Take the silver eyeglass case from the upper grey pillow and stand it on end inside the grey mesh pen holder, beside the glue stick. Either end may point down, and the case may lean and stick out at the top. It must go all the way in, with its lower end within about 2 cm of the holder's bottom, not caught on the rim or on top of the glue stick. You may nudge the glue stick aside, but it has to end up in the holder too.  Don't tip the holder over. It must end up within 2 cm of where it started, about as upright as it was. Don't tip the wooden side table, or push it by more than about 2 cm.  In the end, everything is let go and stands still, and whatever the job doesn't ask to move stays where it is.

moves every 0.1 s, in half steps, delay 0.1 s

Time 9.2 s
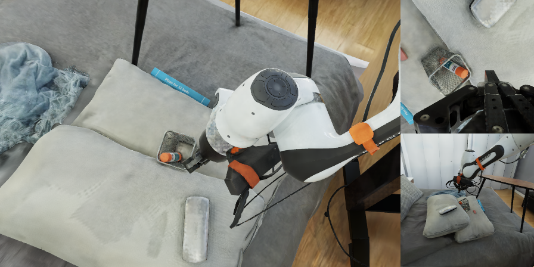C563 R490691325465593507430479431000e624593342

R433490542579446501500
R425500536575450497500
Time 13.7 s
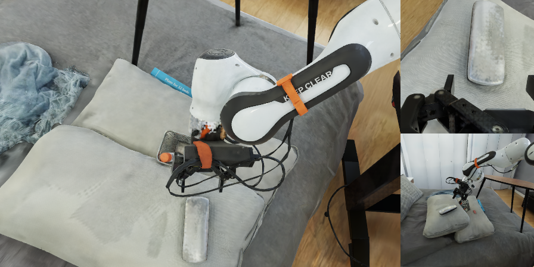C563 R494711312492583445401490499088e609610358

R477526472461530463500
R479514476469522471500
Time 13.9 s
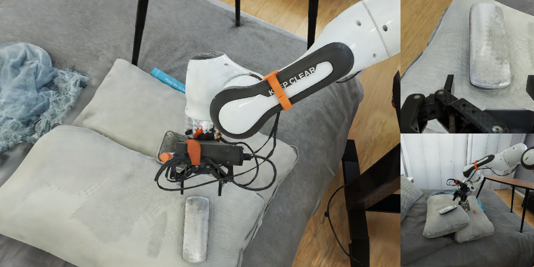C563 R494714311496580440400498505088e607615359

R480506478476518479500
R483496481482512486500
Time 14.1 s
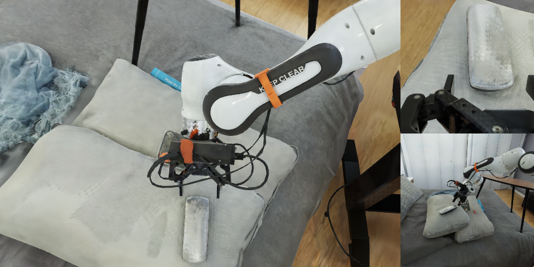C563 R493718311499575434401508510088e605621361

R487488482486510491500
R490484482489508494500
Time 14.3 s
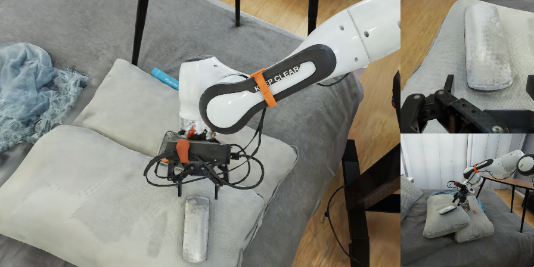C563 R492719310500574433401510512088e604624361

R494484484490508495500
R495486486490506495500
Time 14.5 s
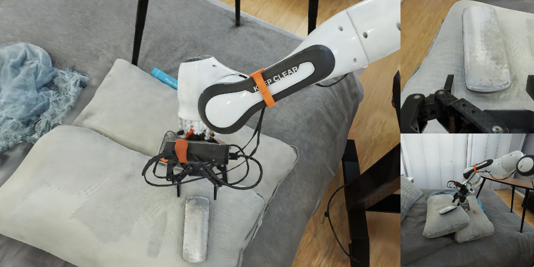C563 R492718310499574433401511512088e604625361

R498488486490506495500
R498490489492504497500
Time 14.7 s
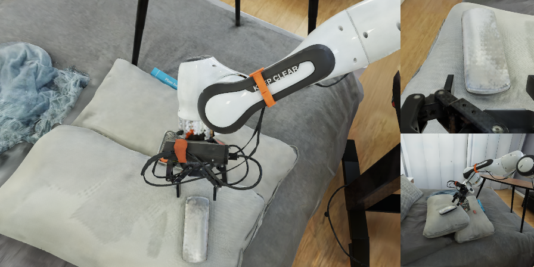C563 R492718309499573431402511513088e604625361

R497494494494504497500
hold
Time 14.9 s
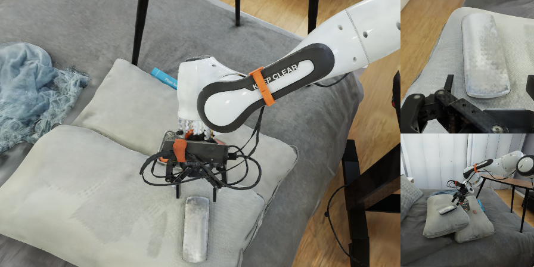C563 R491717308499571430402512514088e604625361

hold
hold
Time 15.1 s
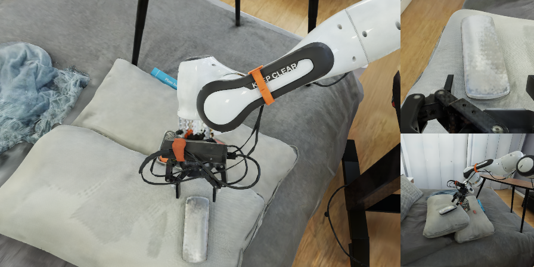C563 R491716308499571429402513515088e604625361

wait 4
R503512494
R505522490501498501500
R507536483
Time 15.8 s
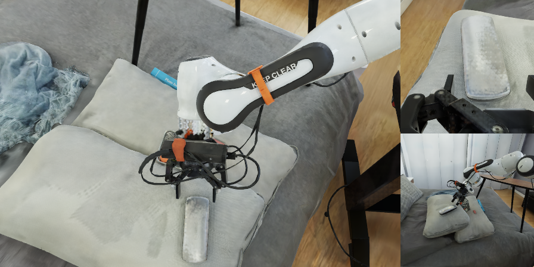C563 R491717308499571429402514515088e604625362

R505546479500496503500
R503546479501496504500
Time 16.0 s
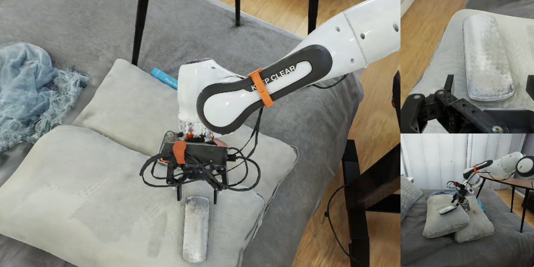C563 R492718307500570429402514514088e603626361

R497540481501498507500
R492528488502498509500
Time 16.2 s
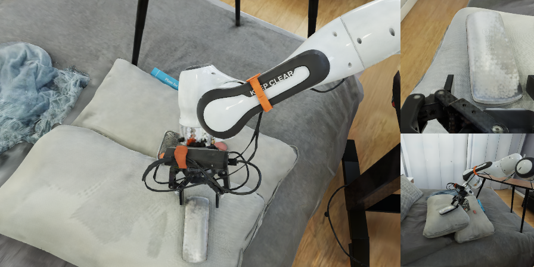C563 R494721306501570428402516514088e603628361

R489516494502500509500
R486508496504500507500
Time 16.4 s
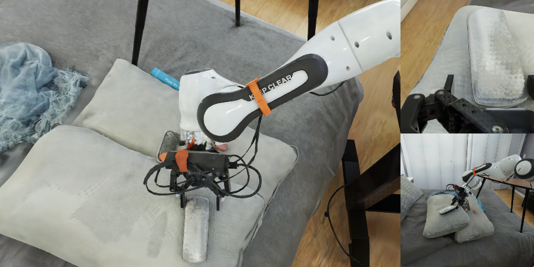C563 R494724304502569428402516513088e603629361

R486504499504500507500
R487506498504500507500
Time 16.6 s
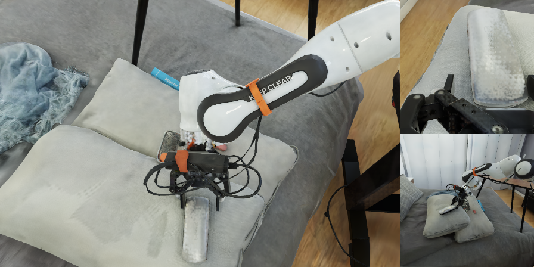C563 R494724304502569428402516513088e602629361

R490508498504500507500
R492508500504500507460
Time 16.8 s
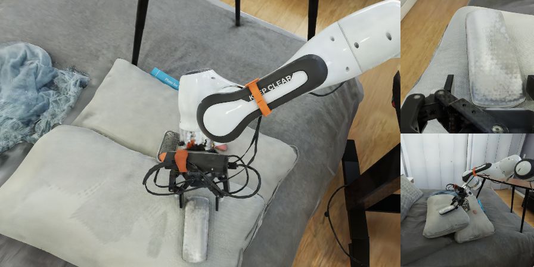C563 R493724304501570428402515513088e602630360

R496506501503498506460
R499504501503498503460
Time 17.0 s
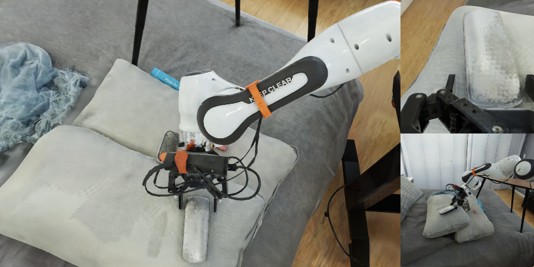C563 R492724304500570429402513513080e602630360

R501500504501500501460
R501500504501500499460
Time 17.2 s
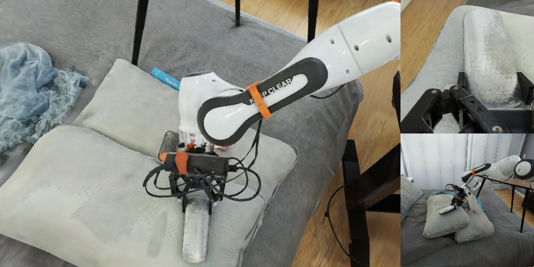C563 R492724304499570429402512513063e602630360

R501500504501500499460
R503500503501500499460
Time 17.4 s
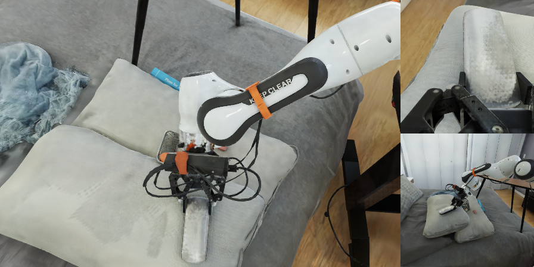C563 R492724304499570429402512513061e602630360

R503498503501500499460
R503498503
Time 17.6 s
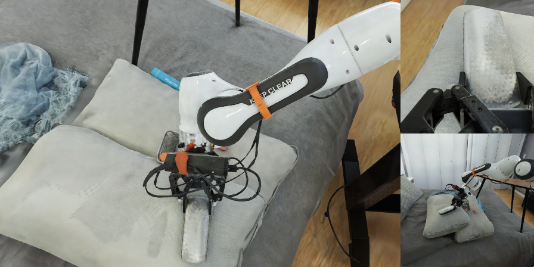C563 R492725304499570429402512513061e602630360

R503498503
R503498503
R503498503
R503498503
R503498503
R503498503
R503498503
R503498503
R503498503
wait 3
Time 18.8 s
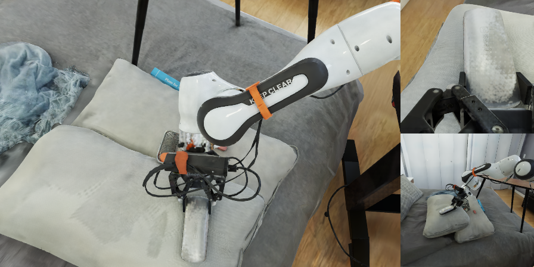C563 R492724304499571429402512513061e602630360

hold
hold
R504498499
R504498499
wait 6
R503488497
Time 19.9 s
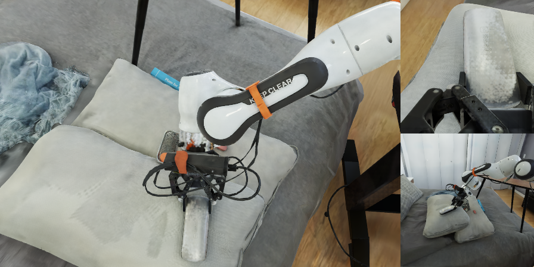C563 R492724304500571429402513513061e602630360

R504476499
R506448503507494510490
R507424510513490521490
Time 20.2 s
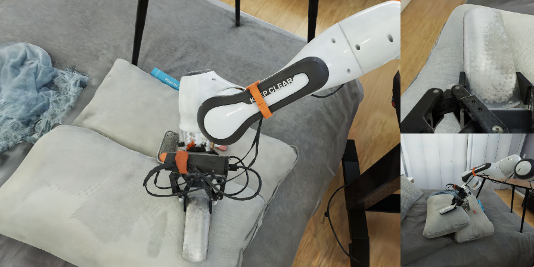C563 R493723304500571429402513513061e603628360

R506406519526480535490
R506400527541472549490
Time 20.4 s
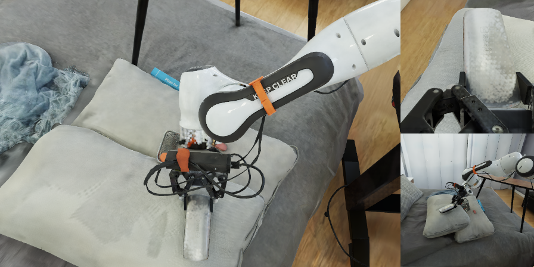C563 R493720304500571430401511511061e603626360

R505408533552464555490
R508416533558460558490
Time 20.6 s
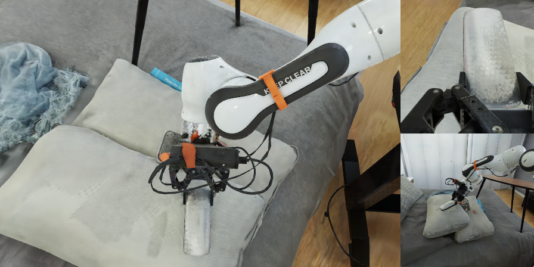C563 R492711307495577437400497504061e607616359

R505428536561456556490
R502434541562454554490
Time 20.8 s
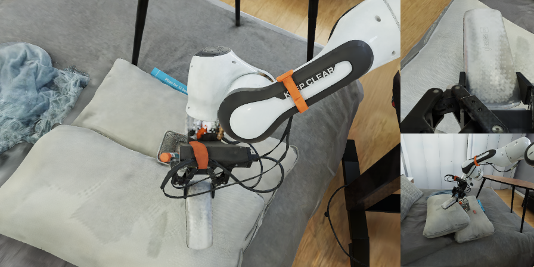C563 R493704309491584447401485493061e611607356

R496442544565450549490
R489444545566448546490
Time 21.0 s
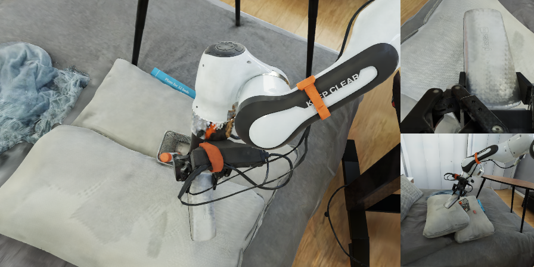C563 R493700313486590459405476480061e615601353

R481448541567448542490
R474452537567446539490
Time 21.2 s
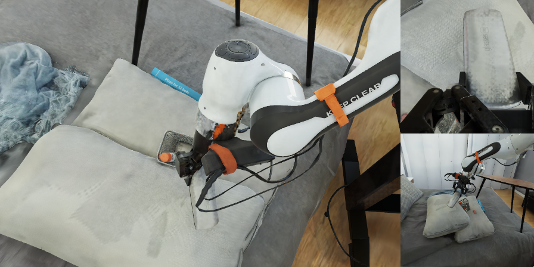C563 R493696318481594473411472464061e618597351

R467458535568444533490
R460464530569442529490
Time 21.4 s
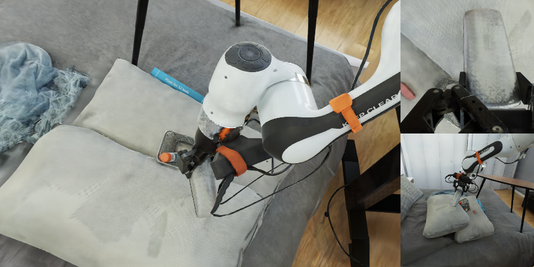C563 R493693322477596487418473449061e621594348

R452472527570442523490
R445480523571442519490
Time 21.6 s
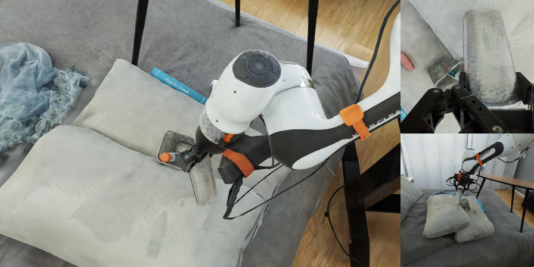C563 R491690327473596500426480435061e622593346

R435490518573442515490
R426498513573440509490
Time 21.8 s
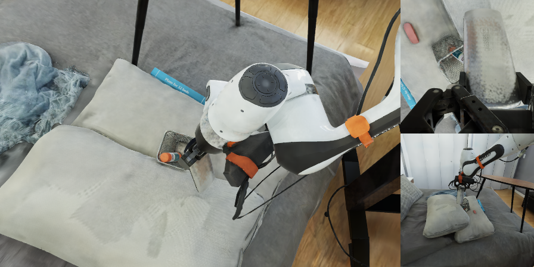C563 R490689331470594514435490425061e622593343

R416512506571444504490
R411520500568448501490
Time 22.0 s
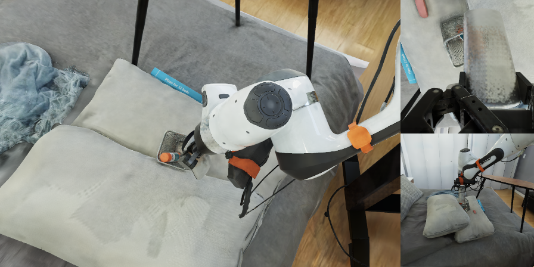C563 R488689335466590526445503417061e622595340

R411524491558456499490
R415524483551460497490
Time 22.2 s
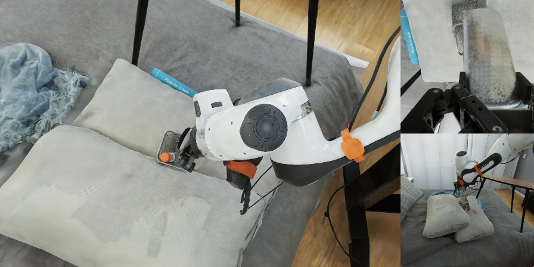C563 R485690338464586536453517413061e620599338

R425518476538468498490
R434512471530474500490
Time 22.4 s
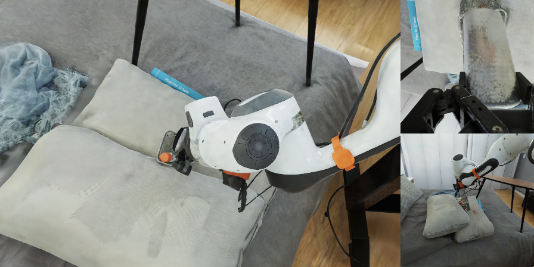C563 R482692339464583543460527413061e617603336

R445504466521478503490
R454498464514482504490
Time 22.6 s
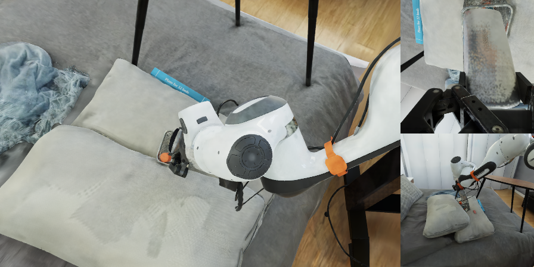C563 R479694340463581546463532413061e616606334

R461496463511484503490
R467496463510486502490
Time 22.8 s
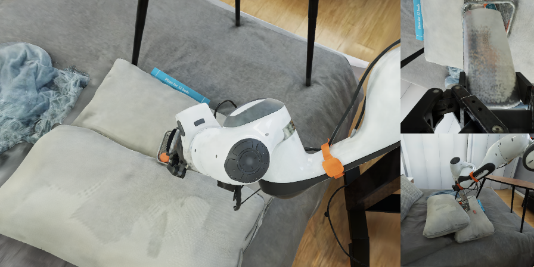C563 R478694340462580547464534413061e615607334

R468498462508486503490
R468500462508486503490
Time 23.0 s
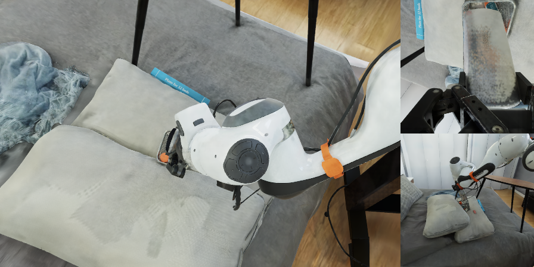C563 R478693340463580547464534413061e615607334

R471500464506488503490
R476496473504492504490
